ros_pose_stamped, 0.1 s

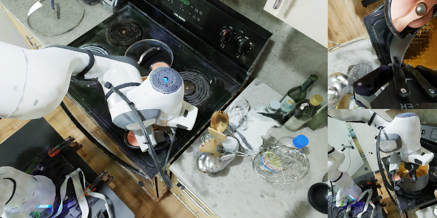R 442 -213 156, 3 4 -100, 39 92 5, 5. Camera 208 -416 936, 34 29 -89, 66 -75 1
pose: {position: {x: 0.4424, y: -0.2134, z: 0.1556}, orientation: {x: 0.201, y: 0.979, z: 0.024, w: 0.009}}
gripper: {position: 0.0050}

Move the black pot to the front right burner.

pose: {position: {x: 0.4331, y: -0.2191, z: 0.1318}, orientation: {x: 0.201, y: 0.979, z: 0.025, w: 0.007}}
gripper: {position: 0.0000}
